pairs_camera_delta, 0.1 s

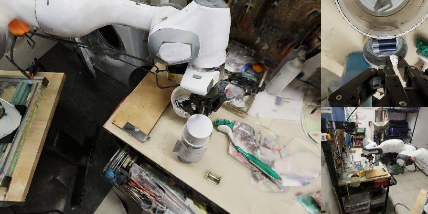R 135 36 616, 10 71 70, 97 -23 10, 16. Camera 651, 0 -45 -89

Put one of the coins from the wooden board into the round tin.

position x=-3 y=+9 z=-3 rotation rx=+0.0 ry=+11.9 rz=+6.8 grip=-16
